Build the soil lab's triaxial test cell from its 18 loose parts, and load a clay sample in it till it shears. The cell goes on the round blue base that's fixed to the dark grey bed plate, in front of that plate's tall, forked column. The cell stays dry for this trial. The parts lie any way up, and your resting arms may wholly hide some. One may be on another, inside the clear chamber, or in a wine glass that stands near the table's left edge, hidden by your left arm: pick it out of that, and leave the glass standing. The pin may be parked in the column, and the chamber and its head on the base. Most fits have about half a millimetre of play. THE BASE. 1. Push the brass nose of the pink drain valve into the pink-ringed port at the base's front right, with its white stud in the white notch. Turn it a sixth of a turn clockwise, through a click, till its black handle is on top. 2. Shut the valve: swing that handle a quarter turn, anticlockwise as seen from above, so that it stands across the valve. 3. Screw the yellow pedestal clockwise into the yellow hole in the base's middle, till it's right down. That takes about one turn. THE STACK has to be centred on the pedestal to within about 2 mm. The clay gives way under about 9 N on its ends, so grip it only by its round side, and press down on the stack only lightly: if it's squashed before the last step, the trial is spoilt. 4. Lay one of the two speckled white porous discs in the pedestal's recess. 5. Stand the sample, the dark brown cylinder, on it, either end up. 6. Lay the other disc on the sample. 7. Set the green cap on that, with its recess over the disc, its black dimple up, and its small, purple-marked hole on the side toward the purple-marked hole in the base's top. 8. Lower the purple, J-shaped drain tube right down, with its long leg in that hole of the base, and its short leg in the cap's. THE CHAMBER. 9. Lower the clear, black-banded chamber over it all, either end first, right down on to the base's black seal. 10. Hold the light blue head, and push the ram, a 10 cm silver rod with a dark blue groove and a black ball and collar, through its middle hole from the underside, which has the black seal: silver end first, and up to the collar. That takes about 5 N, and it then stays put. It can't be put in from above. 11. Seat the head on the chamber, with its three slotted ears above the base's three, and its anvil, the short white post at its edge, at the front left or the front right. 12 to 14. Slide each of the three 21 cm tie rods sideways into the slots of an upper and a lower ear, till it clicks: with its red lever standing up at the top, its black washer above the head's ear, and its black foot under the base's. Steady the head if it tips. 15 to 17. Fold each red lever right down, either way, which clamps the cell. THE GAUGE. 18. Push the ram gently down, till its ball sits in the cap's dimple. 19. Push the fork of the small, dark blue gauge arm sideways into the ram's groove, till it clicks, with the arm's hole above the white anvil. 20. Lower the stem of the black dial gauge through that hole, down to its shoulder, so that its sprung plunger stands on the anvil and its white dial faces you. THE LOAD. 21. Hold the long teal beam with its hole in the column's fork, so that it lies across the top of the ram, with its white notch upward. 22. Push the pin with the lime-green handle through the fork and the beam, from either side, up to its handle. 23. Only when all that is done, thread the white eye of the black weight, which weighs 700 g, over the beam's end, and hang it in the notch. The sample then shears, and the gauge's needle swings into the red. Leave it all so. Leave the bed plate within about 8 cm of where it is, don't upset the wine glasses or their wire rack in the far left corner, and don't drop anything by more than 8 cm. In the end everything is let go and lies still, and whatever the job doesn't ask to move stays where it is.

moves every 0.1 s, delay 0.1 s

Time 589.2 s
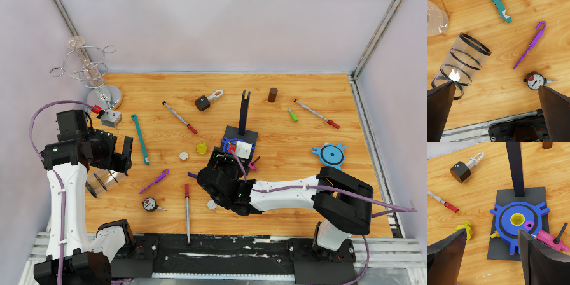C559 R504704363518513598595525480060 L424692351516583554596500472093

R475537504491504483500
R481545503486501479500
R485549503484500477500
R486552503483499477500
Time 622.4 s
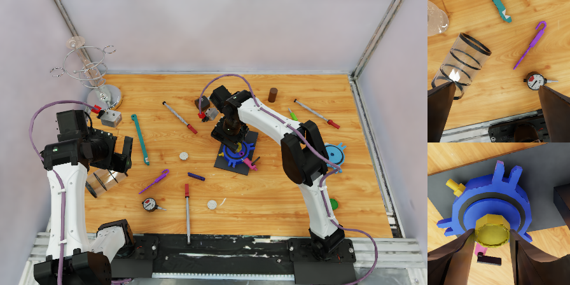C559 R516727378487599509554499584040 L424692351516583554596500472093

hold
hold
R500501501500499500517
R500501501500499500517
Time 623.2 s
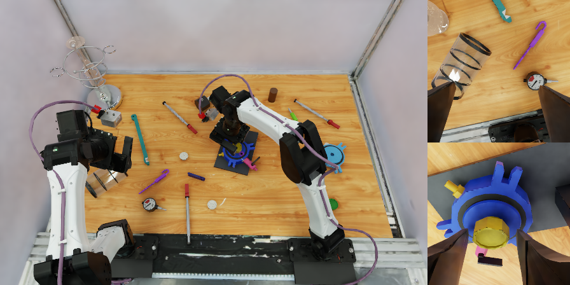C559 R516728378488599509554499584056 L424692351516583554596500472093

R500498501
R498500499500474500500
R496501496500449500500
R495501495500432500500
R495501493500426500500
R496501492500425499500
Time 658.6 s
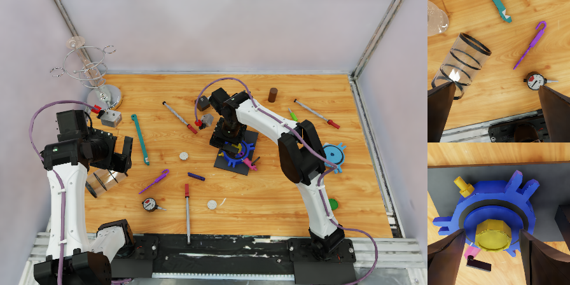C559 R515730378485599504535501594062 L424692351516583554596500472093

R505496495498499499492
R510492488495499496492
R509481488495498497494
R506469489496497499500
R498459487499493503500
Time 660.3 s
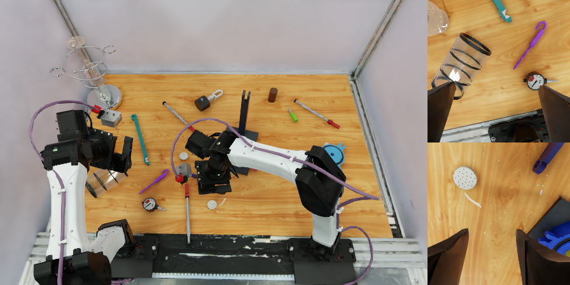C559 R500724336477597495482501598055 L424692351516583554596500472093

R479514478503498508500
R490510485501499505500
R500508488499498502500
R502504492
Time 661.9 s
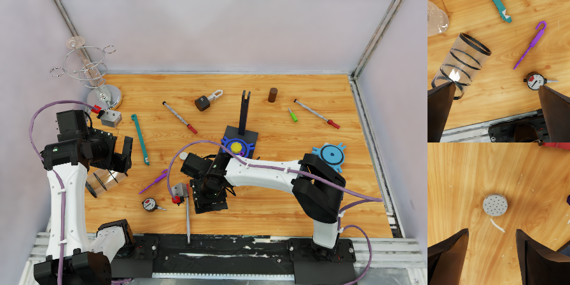C559 R497729328474596494479500598055 L424692351516583554596500472093

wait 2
R493508502500499501500
R484515504501499503500
R483523503
R485531501
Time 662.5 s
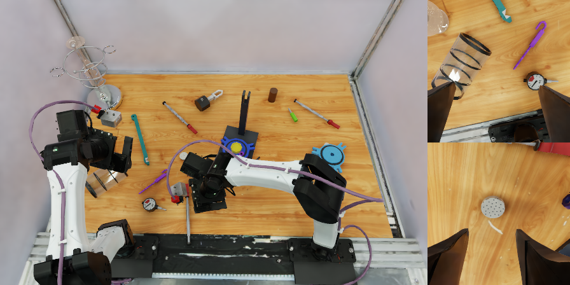C559 R494729329471595496478498598055 L424692351516583554596500472093

R493534497499500497500
R500532495498500495500
R502524496498500495500
R503517498498501496500
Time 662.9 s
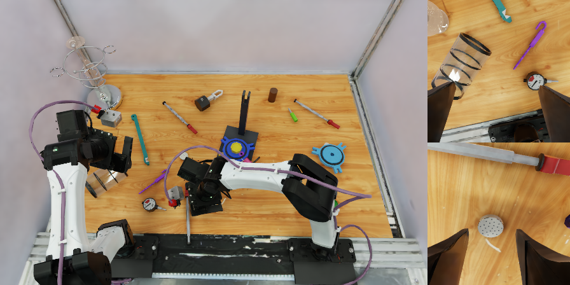C559 R492736328472596495477499597055 L424692351516583554596500472093

R502513499499501497500
R502513499499501497500
R502513499499501497500
R503513499499501497500
R503511499499501497500
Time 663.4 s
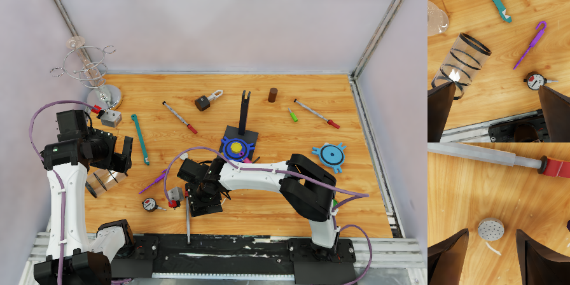C559 R492737328472596494477499597055 L424692351516583554596500472093

R503508499
R501503500
hold
hold
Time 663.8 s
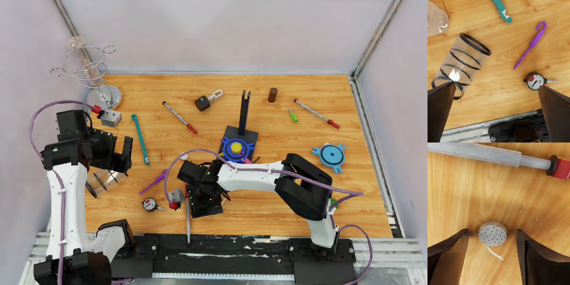C559 R493739328474596494477500597055 L424692351516583554596500472093

R500500500500501500460
R500500500500501500460
R501500500500501499460
R501500500500500499470
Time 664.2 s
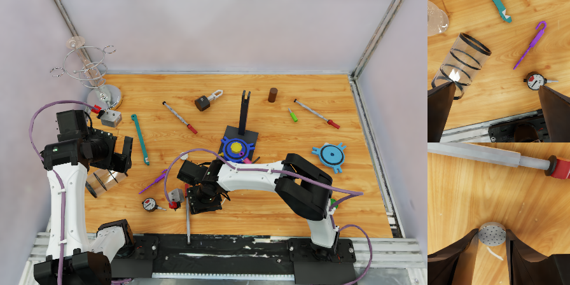C559 R493739328474596494477500597031 L424692351516583554596500472093

R501500500500500499470
R501500500500500499470
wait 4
R508497497499501496490
R515495494498501493490
R518484498498504492490
R519473503499507492490
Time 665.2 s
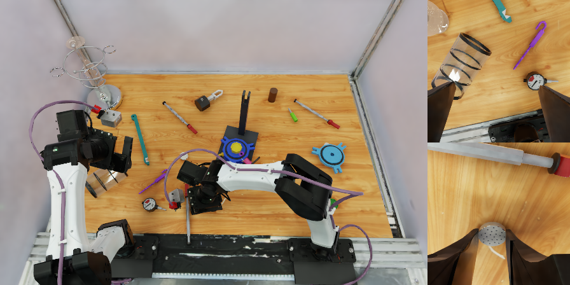C559 R495739326478597492478503597031 L424692351516583554596500472093

R516461514501514495490
R512452524503519498490
R514449534504527500490
R517447543505534502490
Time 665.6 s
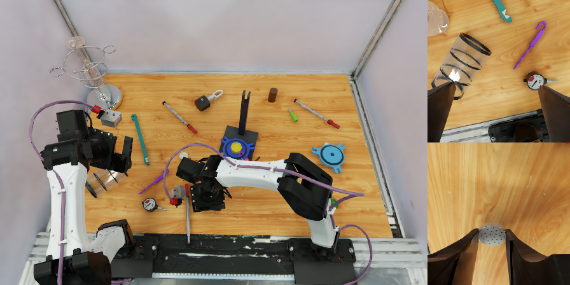C559 R498732329484599493491505599031 L424692351516583554596500472093

R520451547505538502490
R521456548505539502490
R522461548505539502490
R522465548505539502490
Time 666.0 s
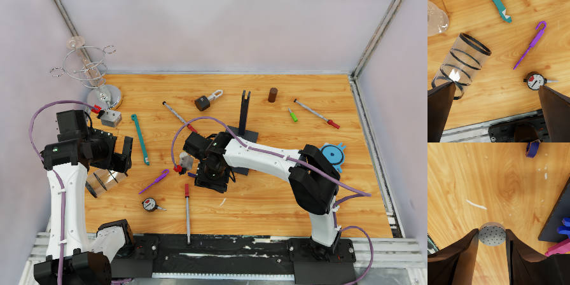C559 R503722342483599502527503596031 L424692351516583554596500472093

R523469550505539502490
R523472551505538502490
R523478554505536502490
R524485555504534501490
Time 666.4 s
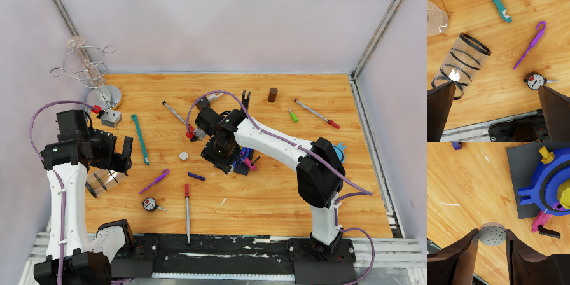C559 R509715357484598512559500581031 L424692351516583554596500472093

R516493561505528504490
R508496566508522508490
R505502558508513508490
R503505549508507507490
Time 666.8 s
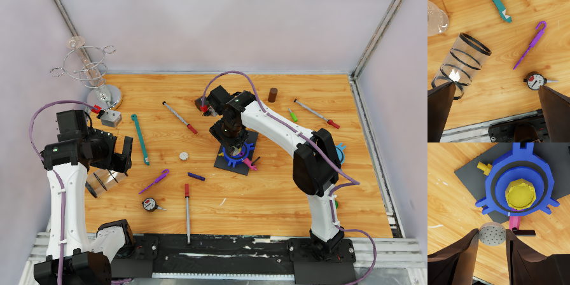C559 R514716373485597517577500564031 L424692351516583554596500472093

R505505529505503504490
R507503516502502501490
R505498510
R504496509503500501490
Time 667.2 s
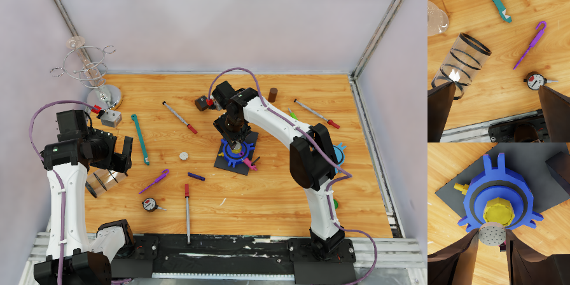C559 R515720377486597518579500561031 L424692351516583554596500472093

R504495509503500501490
R504495509503500501490
R504495509503500502490
R504495508503500502490
R503495508503500502490
R501495506
R499495503
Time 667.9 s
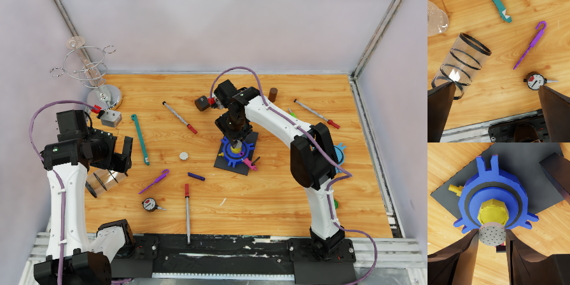C559 R517720379485597519580500560031 L424692351516583554596500472093

R499495501
R499496500
R500496499
R500496498
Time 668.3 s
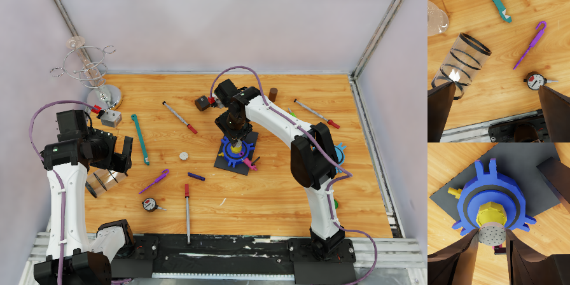C559 R516720380485597520579500561031 L424692351516583554596500472093

R500496498
R500495499
R499496500
R499498499
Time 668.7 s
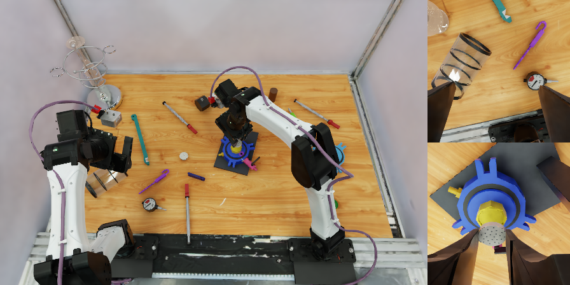C559 R516719380484597521579500561031 L424692351516583554596500472093

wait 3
R496507500
R492513501500500501490
R494517500499500501490
R497519498498500500490
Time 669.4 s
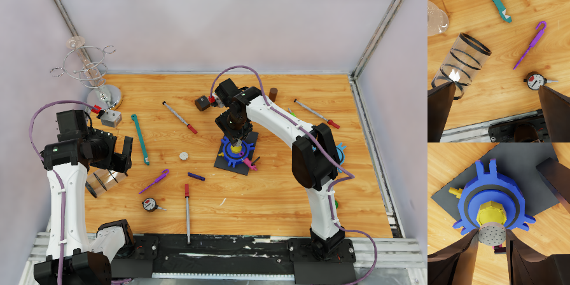C559 R516720380484596521579500561031 L424692351516583554596500472093

R498517499
R497515499
R497513500
R497513500
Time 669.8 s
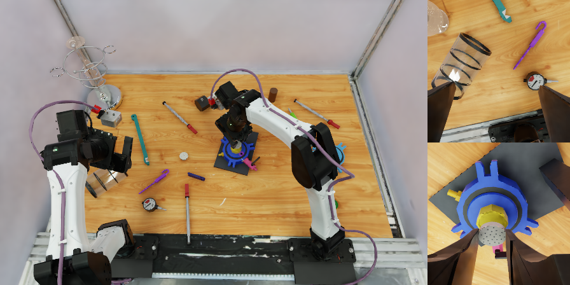C559 R516722379483596521579500561031 L424692351516583554596500472093

R498511500
R498510500
R498510499
R498510499
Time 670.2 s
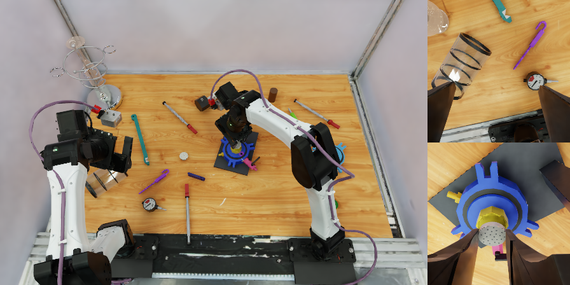C559 R516722380483596521579500561031 L424692351516583554596500472093

R498510499
R499510499
R500509499
R500506499
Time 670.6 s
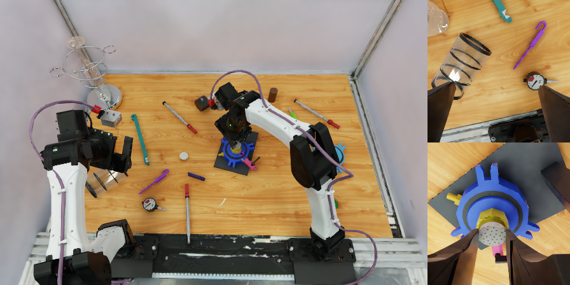C559 R516724380484597520579501561031 L424692351516583554596500472093

R500502499
hold
hold
hold
hold
R500499499
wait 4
R500501499
R500503499499500499490
R500503499
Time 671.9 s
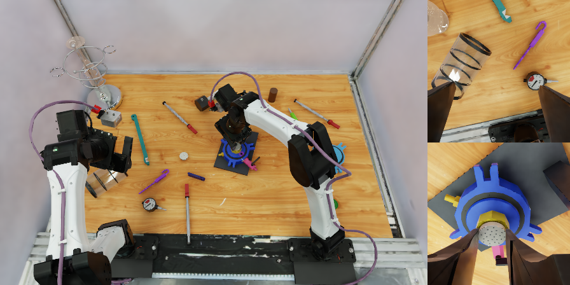C559 R516726379484597519580501560031 L424692351516583554596500472093

hold
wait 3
R499501500500500499532
R499501500500500499532
R500501500500500499530
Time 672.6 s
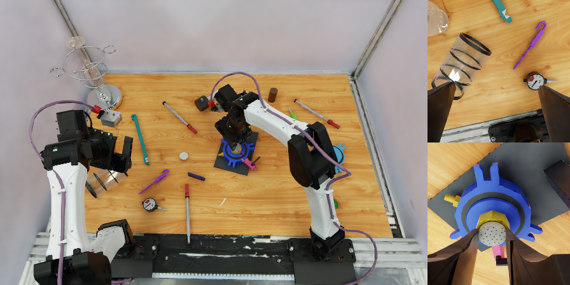C559 R515726379484597519580502561059 L424692351516583554596500472093

R501500501
R502497502
R502496503
R502496502
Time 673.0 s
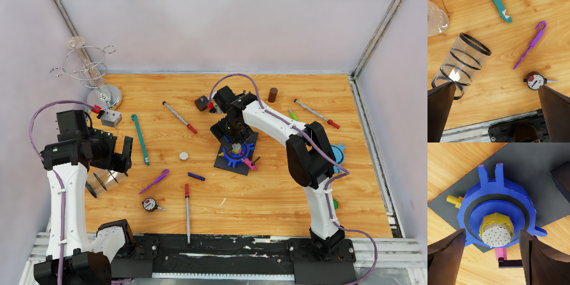C559 R515727378485597518579501561062 L424692351516583554596500472093

R501496502
R501496502
R501496502
R500496502
R500496502
R499497502
R500498501
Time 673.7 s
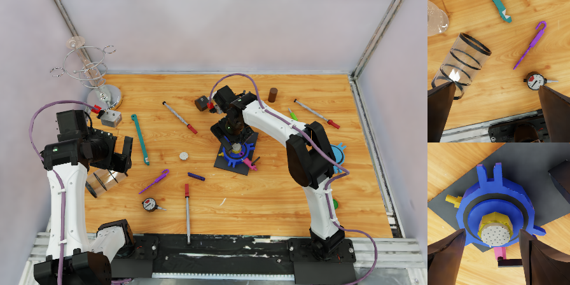C559 R515726379485597518580501561062 L424692351516583554596500472093

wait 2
R505496496498500498492
R509494492495500496492
R508486496495502496494
R505479502497503496500
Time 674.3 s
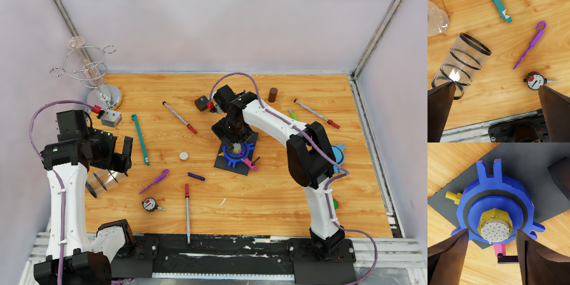C559 R516724378486598517580501561054 L424692351516583554596500472093

R491473507503504499500
R481472508507504501500
R473471498512505505500
R467468488517505509500
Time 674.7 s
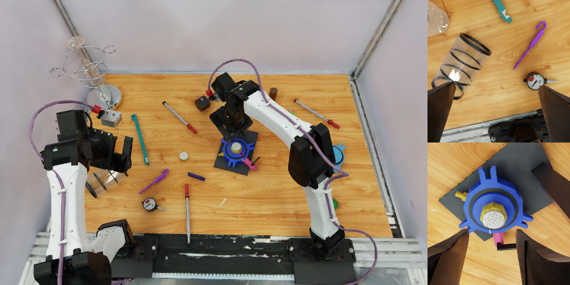C559 R512712382484595526582498557054 L424692351516583554596500472093

R473463482523506513500
R482452484530507518500
R496449496535508521500
R504453506537508522500
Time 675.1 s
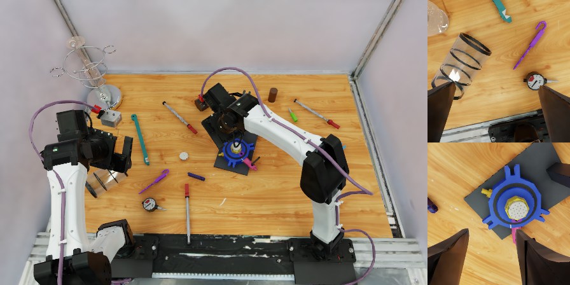C559 R507703371476586544583495556054 L424692351516583554596500472093

R513466516536508521500
R518475520534508519500
R518480522531505520500
R516480522529502521500
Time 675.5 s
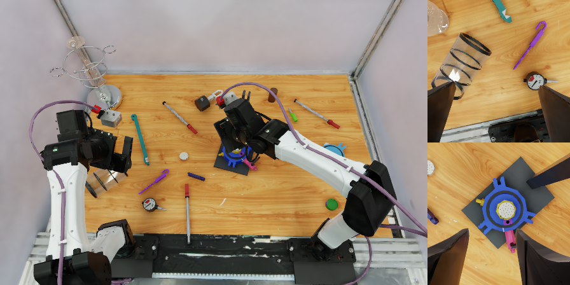C559 R514697370467566567587494549054 L424692351516583554596500472093

R521479527528501520500
R523480528527501519500
R526484531525501517500
R529488532523501515500
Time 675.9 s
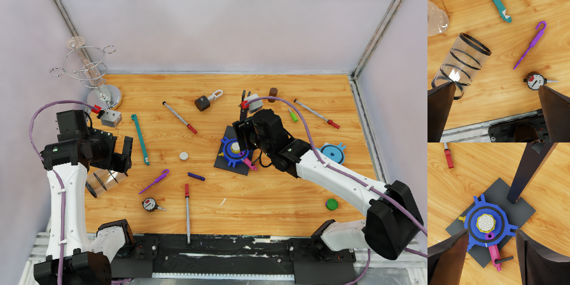C559 R525696376464545581591497542054 L424692351516583554596500472093

R533494535518501512500
R536497537514501510500
R539512536504501506500
R541530534495501502500
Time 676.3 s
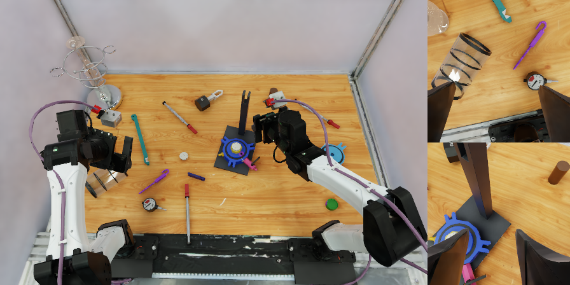C559 R540696387468533589594502534054 L424692351516583554596500472093

R539542534487500498500
R536540537485500497500
R530527543485500497500
R527522545485500496500
